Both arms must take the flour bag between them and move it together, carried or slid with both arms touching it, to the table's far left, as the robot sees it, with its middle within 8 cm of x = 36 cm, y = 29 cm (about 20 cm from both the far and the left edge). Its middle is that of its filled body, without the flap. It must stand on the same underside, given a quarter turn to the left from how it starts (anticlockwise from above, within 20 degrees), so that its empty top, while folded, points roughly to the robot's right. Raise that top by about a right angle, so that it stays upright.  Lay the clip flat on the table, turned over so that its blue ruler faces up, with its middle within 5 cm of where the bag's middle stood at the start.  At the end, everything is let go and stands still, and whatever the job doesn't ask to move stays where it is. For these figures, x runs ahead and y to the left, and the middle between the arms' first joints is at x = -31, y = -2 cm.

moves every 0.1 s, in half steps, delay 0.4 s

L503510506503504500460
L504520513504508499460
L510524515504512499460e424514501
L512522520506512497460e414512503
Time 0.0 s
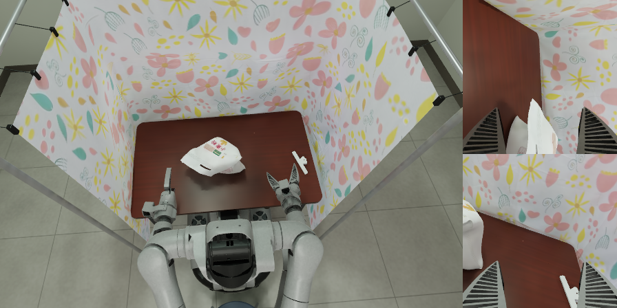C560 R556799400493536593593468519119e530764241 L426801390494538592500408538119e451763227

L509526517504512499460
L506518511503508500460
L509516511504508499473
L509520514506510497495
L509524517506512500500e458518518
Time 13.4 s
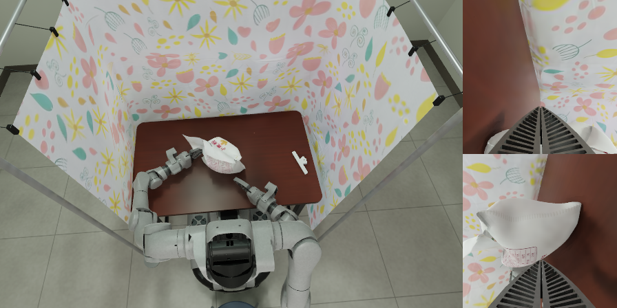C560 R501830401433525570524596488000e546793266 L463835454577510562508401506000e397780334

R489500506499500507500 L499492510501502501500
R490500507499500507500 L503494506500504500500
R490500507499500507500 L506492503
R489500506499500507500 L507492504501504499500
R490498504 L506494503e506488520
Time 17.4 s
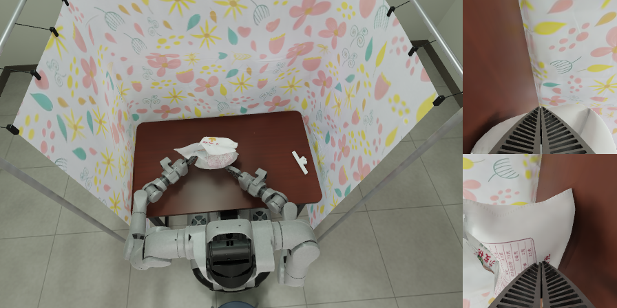C560 R489833421429524566517597483000e545802287 L453833447564510576507401508000e395788307

R471482524 L487504487499490499500
R475482517 L496504487
R476482519 L497504489499496499500
R472484520501496501500 L493502490499492499500
R469482523 L490502490499490499500
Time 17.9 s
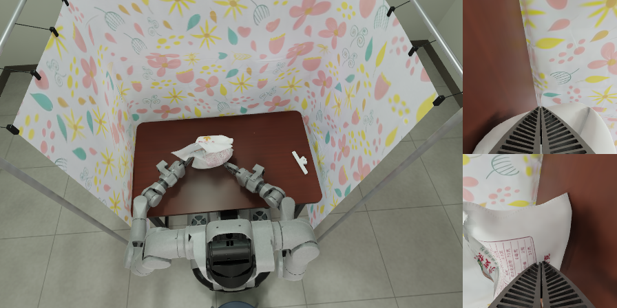C560 R485833426427524564517597484000e545803293 L446833446556510582507401508000e396789299

R469482523503496503500 L490502490499492499500
R471482519503496503500 L493502490497494497500
R471482519 L494500492497494497500
R469482520 L491500492499492499500
R468482522503496503500 L490500493499492499500
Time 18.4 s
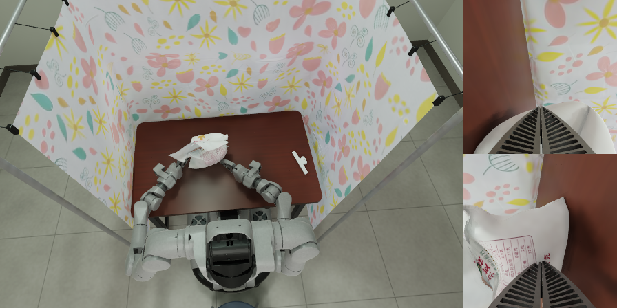C560 R481833431426525563518597483000e543803298 L440833445548511587506401509000e397790293

R468482522503494503500 L490500493500492497500
R466484520503494503500 L490498493501492499500e519510480
R465484519 L490498496500492500500
R465482519 L491498497499492499500
R465482519 L491498497500494497500
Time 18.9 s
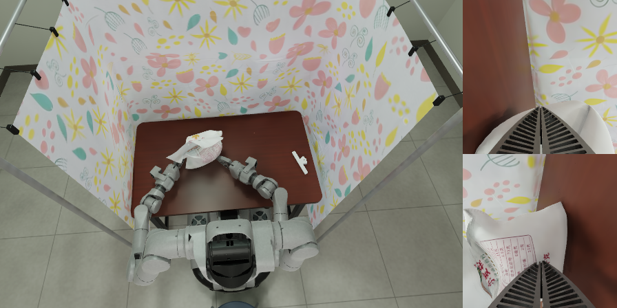C560 R476833436426524562518597483000e541803304 L434833444540512591505401511000e399791288

R465482519503496503500 L491498497501494499500
R465482519503494503500 L489496497501492499500
R471480516 L494496497500494500500
R469480515 L496498499499494499500
R466482515 L492498500501494499500
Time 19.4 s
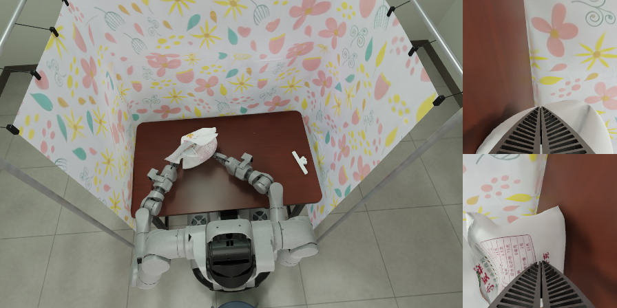C560 R470833441425525561519597484000e539803310 L427833444531512594504401511000e403793283

R463482518e500498523 L492498500501494499500
R463482518503496503500e502498524 L490498499500494500500
R469482517 L493498499500494500500
R466480517 L493498502501494499500
R473480510 L499498501
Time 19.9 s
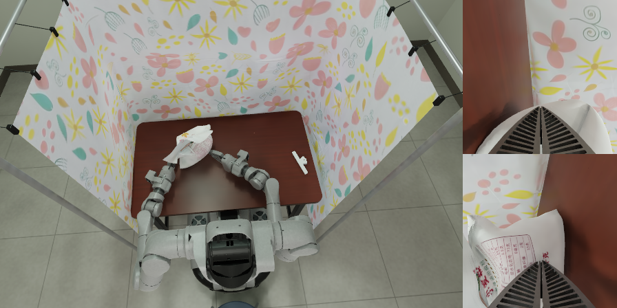C560 R465833445424525560519597484000e537802315 L422832444524512596503401511000e405794281

R472480509503496503500 L499498501500498500500
R466482512501494501500 L493498502500496500500
R462482516 L490498502500494500500
R462482516 L490498502499494499500
R462480516 L490498502499494499500
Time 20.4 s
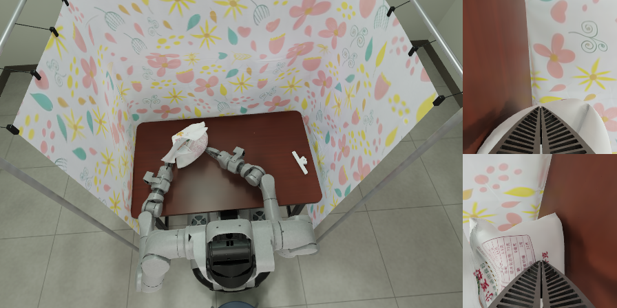C560 R460833449423525559519597484000e537801319 L417832444518512598502401511000e407794279

R462480516503496503500e499494524 L490498502501494499500
R466480512503496503500e503496523 L493498502501494499500
R470482513503496503500 L497498503500496500500
R466482515503496503500 L493498504500494500500
R462480513 L490500504500494500500
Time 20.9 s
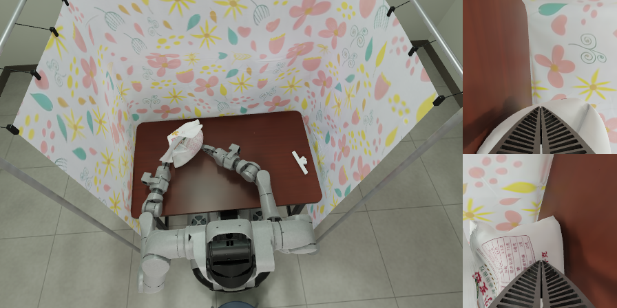C560 R454833453423526558520597484000e535800325 L411832445511512599501401512000e409795278

R462480513 L490500504500494500500
R462482513503496503500 L489500506500494500500
R461482512503496503500 L489500506500494500500
R461482512 L490498507500494500500
R469480506 L496498504
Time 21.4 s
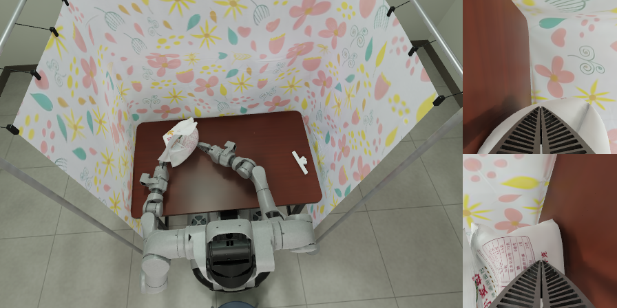C560 R448833457422526557521597484000e534798330 L407832445504512599500401512000e411796278

R472480506501496504500e503492520 L499500504500498500500
R469482506501494504500e503492523 L497498506500498500500
R472484509 L499498507501498499500
R473482507 L499500507501498499500
R473482505 L497500506500498500500
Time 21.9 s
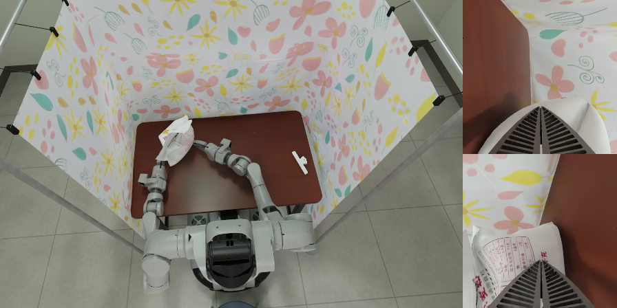C560 R442833460421526556520597485000e531796335 L402832446498512599500401512000e413797279

R472482503 L499498504
R473482502 L499500504500498500500
R475482500 L500500506
R476482502 L503500506500498500500
R477484500e504496513 L503500506
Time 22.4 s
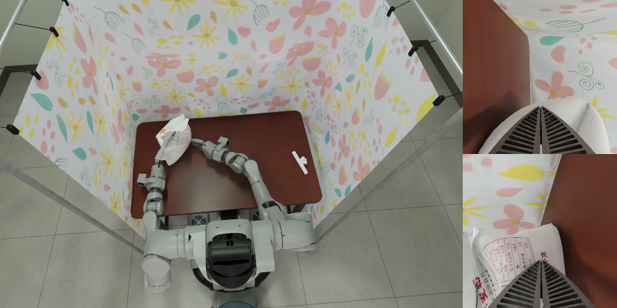C560 R439833463421525555520597485000e531794339 L399832446495512599499401512000e414798279

R477484500e504496513 L504500504499498499500
R483484503501496501500 L507500504
R484484502 L509498506
R482482499 L507500504
R480484497 L504500504500500500500
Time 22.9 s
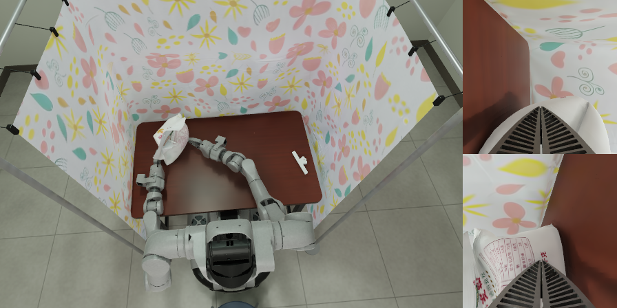C560 R435833464421525555520597485000e530792341 L396832447491512599499401512000e415798280

R477482498 L503500506
R477482500 L501500504500498500500
R476482502 L501500504
R477484500 L503500506
R482484499 L506500506
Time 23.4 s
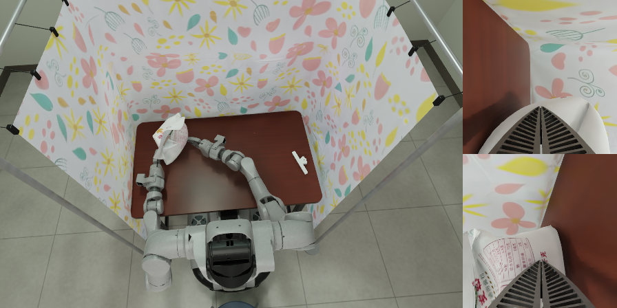C560 R434833465420526555521597484000e530791343 L395832447490512599499401512000e415798280

R484482496e507498507 L507500504
R484484496e506500506 L507500504
R490484496 L513500504
R490484496 L513500504
R490484496 L513500504
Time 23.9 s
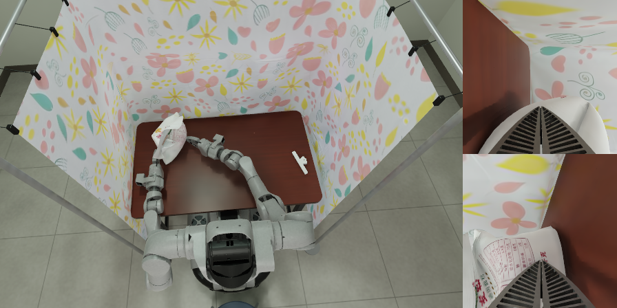C560 R432833466420526555520597484000e529790344 L394832447489512599498401512000e415798280

R490484496 L513500504
R490484496 L513500504
R490484496 L513500504
R500480500503496503500 L508500497
R511476503506494503500 L503498491
R514472505506494506500 L500500489
R521474507 L501500484
R527478504 L501500479
R530486501 L500500475
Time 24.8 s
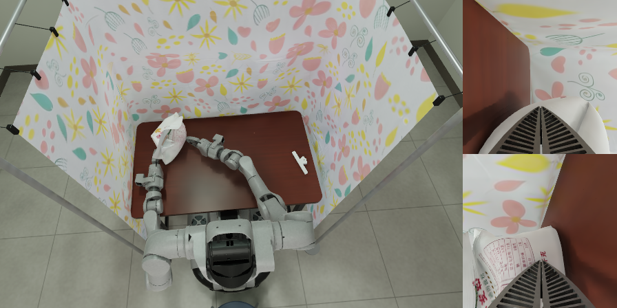C560 R433833466420526554521597485000e531791345 L393832447489512599499401512000e415798280

R531494497500500497500 L500502475
R531494497 L500504475
R530492495 L501504473
R523498497 L501502482
R523498497501500499514 L503502483
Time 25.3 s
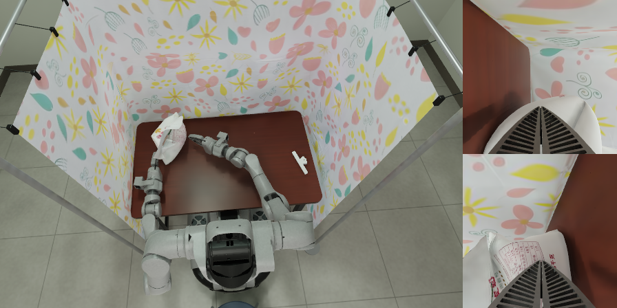C560 R438828466418523553519597488000e535792346 L393832442490512599499401512000e415797276

R528494497501500496510 L504500479
R532494495503500494507 L504502476
R531494494503498494500 L502502475
R531496494503498494500 L502502475
R531494497504498493500 L505502474
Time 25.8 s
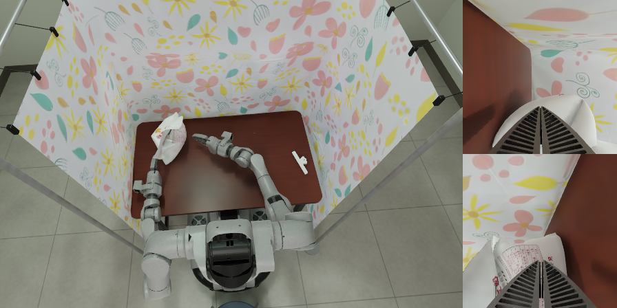C560 R444827466419524553521597488006e539794344 L393832437490512599499401512000e416796271

R531494497501500493500 L505502474
R523496497 L503502483
R521496495503498494514 L503500483
R527496495504498493514 L504498479
R531492497504498493507 L505500474
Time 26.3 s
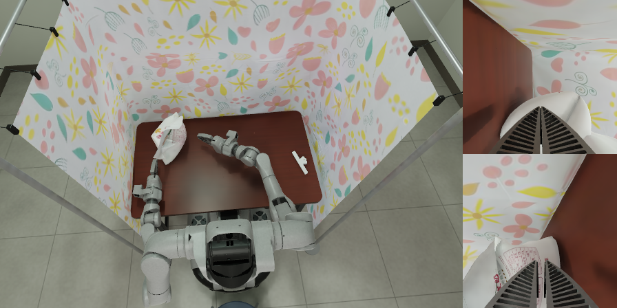C560 R452826465420528553527596491010e543795342 L394832431490512599499401512000e417794265

R531496494503498491500 L505502474
R532496495503500491500 L504502476
R532494495503500491500 L502502475
R531494494503498491500 L504502473
R524494495504498493500 L504502479
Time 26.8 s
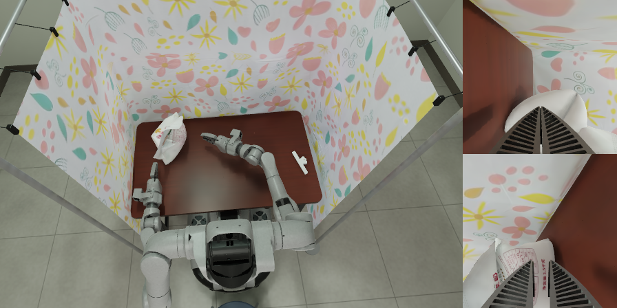C560 R458825464421531552533594493022e546796341 L395831426490512599499401512000e418792261

R525496497504498493514e504502496 L505502480
R530496495503498491514e504502496 L505500477
R527496493503498491507 L504500476
R528494494504498493500 L504500476
R532496495504500493500 L505502474
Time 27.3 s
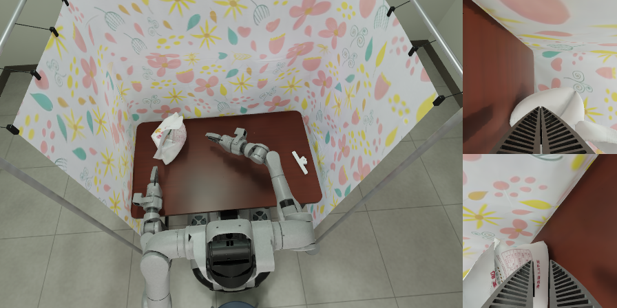C560 R465823463423535553539592496025e550797341 L396831420490512599499401512000e419790256

R532496495504500490500 L505502474
R528496494503498491500 L504502476
R524494495503498494500 L503502480497500500500
R524494498503498494514 L503502480
R523494497503500494514 L504502482
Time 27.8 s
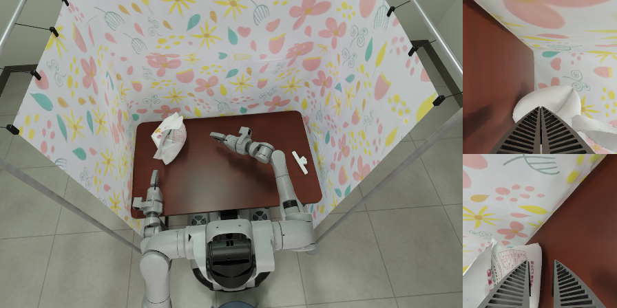C560 R472822462425540553546589499035e553797340 L397831414490512599499401512000e420787251

R523494497503500494507 L503502483
R520496497503498494500 L503500486
R520498497503498494500 L503502486
R517494500 L501502487
R514492500501500496500 L503500489
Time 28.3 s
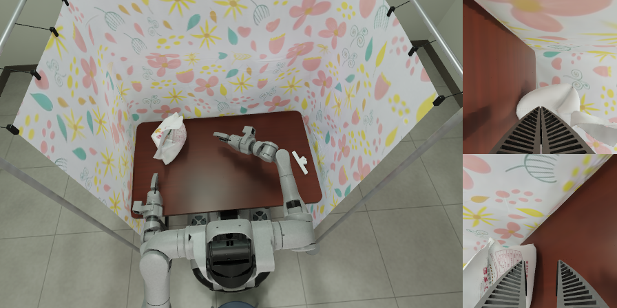C560 R477822461427542553551586501047e556797340 L398831410490513599499401513000e421785248

R513496498 L501500490
R513494498503500497500 L501502490
R514496500 L501502490
R513498498501500496500 L503500491
R513498498 L501500493
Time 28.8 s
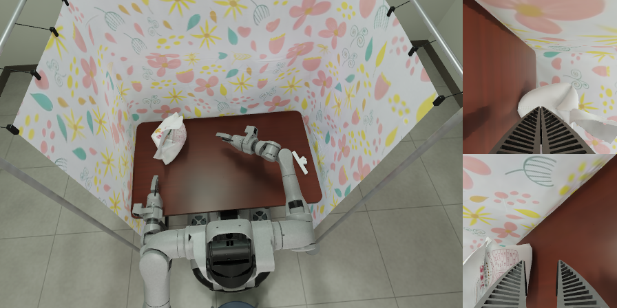C560 R481821460428545553554584502048e558797340 L399831406490513599499401513000e422783245

R513494498503498497500 L500500492
R513496498 L501500490
R513494498501500496500 L503500491
R511494500 L503502491
R511494500503500497500 L503502491
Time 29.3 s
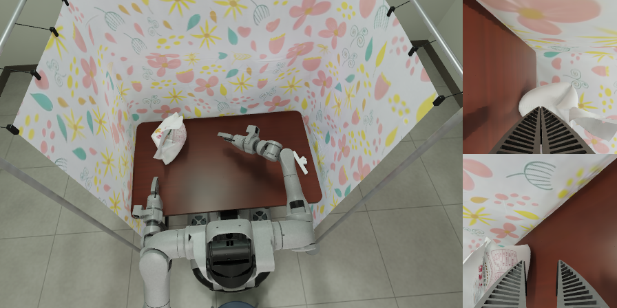C560 R484821460429546553556583504048e559797340 L399831404490513599499401513000e423782244

R511496500 L501502493
R507498498 L501500496
R504500499
R504500499
R504500499
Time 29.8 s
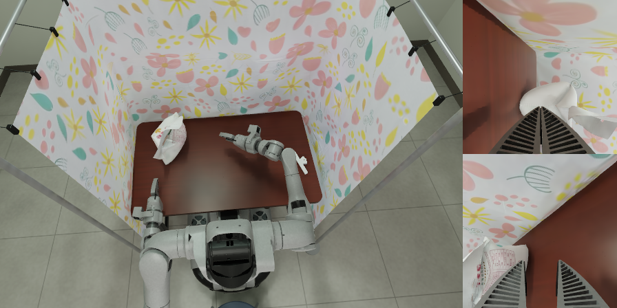C560 R486820460430547553558581505048e561797340 L399831402490513599499401513000e423780242

R504498501
R503500500
hold
hold
hold
R501500501e500498503
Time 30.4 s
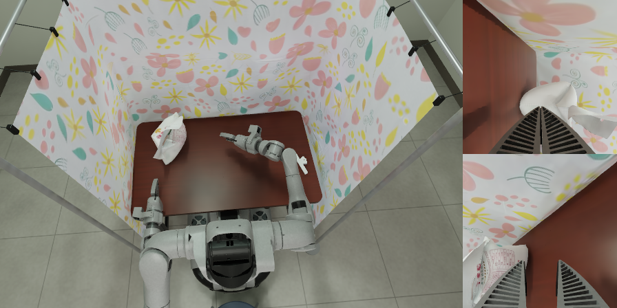C560 R487820460430547554559581505048e561797340 L399830402490513599499401513000e423780242

R507502504503500497500e501500501
R513502507506500494500e503500497
R519502510508500494500e503502494
R524504512511502494500e504504490
R528508514514502491500e505506486
R536508515514502488500e505506486
R540508514515502487500e507506484
R544510512517500486500e508506483
R550512509517500483500e508506480
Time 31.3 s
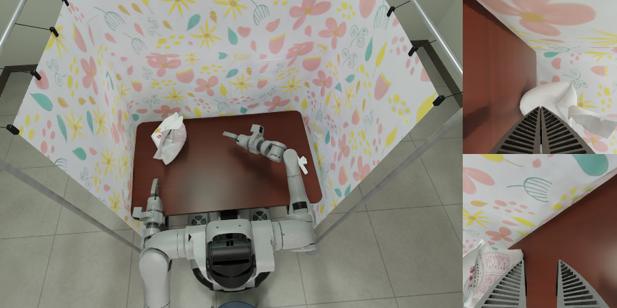C560 R492821463433547558563577511048e562798338 L399830402490513599499401513000e423780242

R554514508517500483500e510506479
R558516503517498480500e508506477
R562520499515498479500e508506477
R564520495514496477500e510506476
R569522492514496474500e512506476
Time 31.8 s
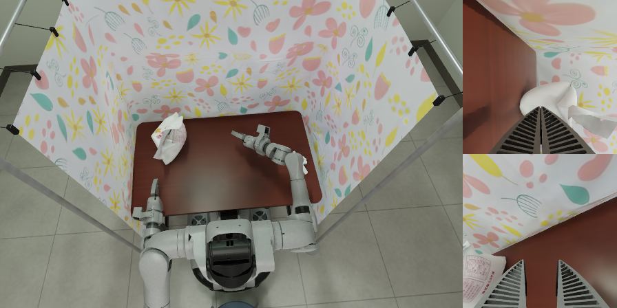C560 R504823467441546566573565521048e564799334 L399830402490513599499401513000e423780242

R573522490511496474500e511506474
R576524485508496474500e511506474
R577526480507496473500e511506472
R579526476507496473500e511506472
R583524472504498473500e511504472
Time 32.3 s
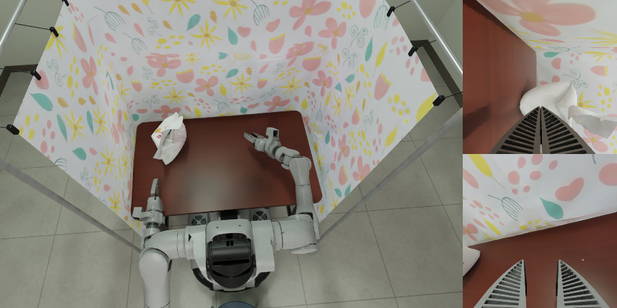C560 R523828467450548572585543530048e567801329 L399830402490513599499401513000e423780242

R584524470501498473500e511504474
R584522468500498475500e511502477
R581518465498500476500e510502476
R580516463497500477500e510502479
R577514463495500479500e508500480
